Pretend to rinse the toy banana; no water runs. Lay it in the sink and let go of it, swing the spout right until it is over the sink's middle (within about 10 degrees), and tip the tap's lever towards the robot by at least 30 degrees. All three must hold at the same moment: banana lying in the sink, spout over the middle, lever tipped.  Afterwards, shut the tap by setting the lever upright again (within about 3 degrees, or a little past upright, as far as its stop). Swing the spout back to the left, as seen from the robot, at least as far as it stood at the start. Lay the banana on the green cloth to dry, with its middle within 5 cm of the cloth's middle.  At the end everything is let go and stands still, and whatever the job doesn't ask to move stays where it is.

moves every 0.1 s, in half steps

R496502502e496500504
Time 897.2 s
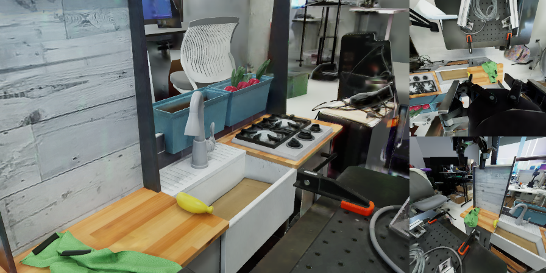C523 R519504359493600493433490426085e592392278

R487508511498500502500e486498516
R470518525e467498534
R450532543497500506500e443500554
R430548564497500508500e418504579
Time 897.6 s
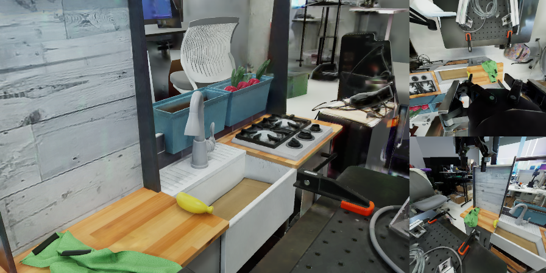C523 R516506361492599492433489427085e588392281

R416566581495500511500e394512600
R408588598497500508500e373524616
R403610611497500508500e359540628
R402632621501500506500e347558635
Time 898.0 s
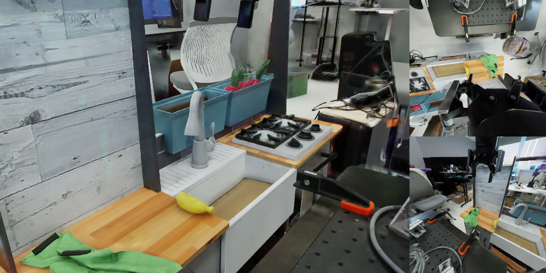C523 R506515370487599491433485428085e576393292

R407652626e339578636
R415670628506500501500e337600630
R427684626508500499500e340618621
R440694621512500497500e349636608
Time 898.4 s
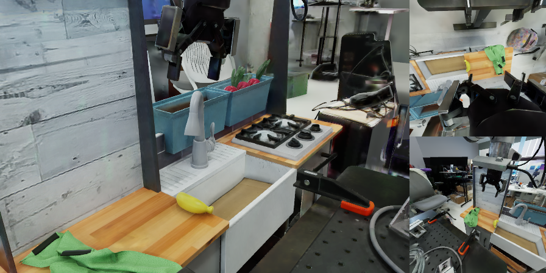C523 R495541387485599493432485429085e553406311

R454698613514500495500e359648595
R467698604515498494500e374654582
R480690593517496492500e388656566
R490676581517496492500e407652552
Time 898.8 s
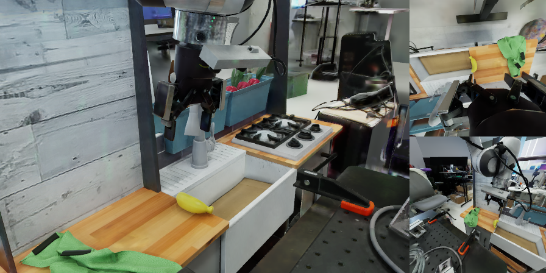C523 R492569398488599499431491428085e537425323

R497656571517496492500e424640538
R500630560515496494500e439622529
R501600550514494495500e456600519
R498566540512496497500e469572511
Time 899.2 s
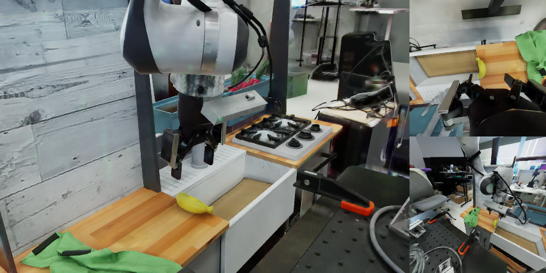C523 R494589404492600504432498427085e528441327

R493534531508496499500e480544504
R489512525506498501500
R488500521
R492496517
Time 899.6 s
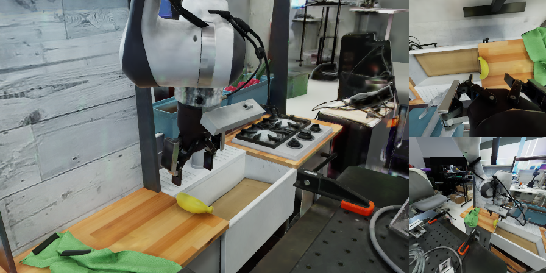C523 R494592406493600506432499427085e527445328

R493498513
R495500511
R497500508
R499502506
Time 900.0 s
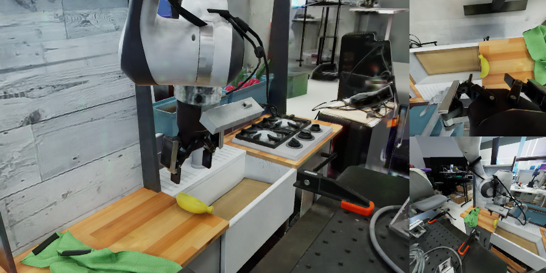C523 R493592407492599507432500426085e526445328

R498502504
hold
hold
hold
